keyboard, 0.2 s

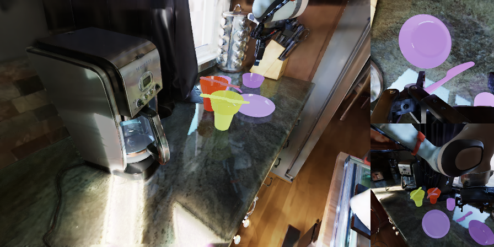R 351 286 891, 5 97 23, -25 23 -94, 83. Camera 450, 0 61 80, 100 -1 0

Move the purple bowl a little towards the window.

> r3 s1 z5
